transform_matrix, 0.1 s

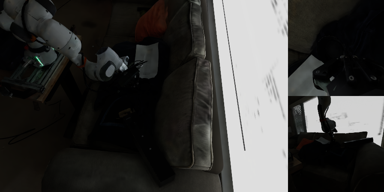R 665 -55 183, 52 7 -85, -58 -70 -42, 4. Camera 905 -796 1269, -14 53 -84, 97 26 0
matrix: 0.621 -0.585 0.522 0.665 -0.715 -0.696 0.071 -0.055 0.321 -0.417 -0.850 0.183; gripper: 0.004

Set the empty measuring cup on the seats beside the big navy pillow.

matrix: 0.646 -0.570 0.507 0.635 -0.696 -0.713 0.086 -0.028 0.312 -0.408 -0.858 0.204; gripper: 0.000
